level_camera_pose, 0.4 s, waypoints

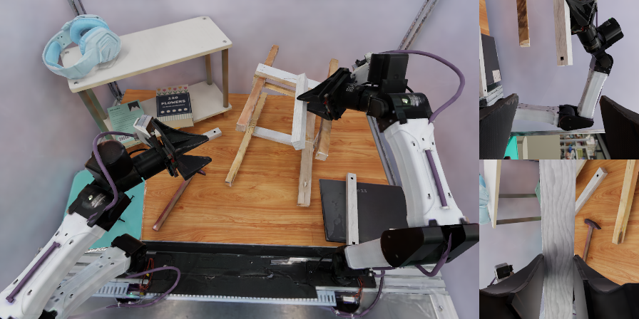R 187 469 510, -57 46 68, 53 84 -12, 30. L -71 484 361, 80 -4 59, -1 -100 -5, 80. Camera 846, 2 82 57, 100 -3 0
R547617377443546568553584488030 L482621340580496559499400495080

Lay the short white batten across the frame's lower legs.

R516609368427507568510599501000 L481619342577493563496400494081
